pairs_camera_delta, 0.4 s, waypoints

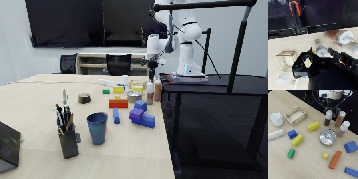R 137 -60 1157, 0 95 31, -24 30 -92, 72. Camera 430, 0 -95 -31

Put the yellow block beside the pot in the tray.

position x=-2 y=-57 z=-11 rotation rx=-0.2 ry=+1.2 rz=+0.5 grip=+1
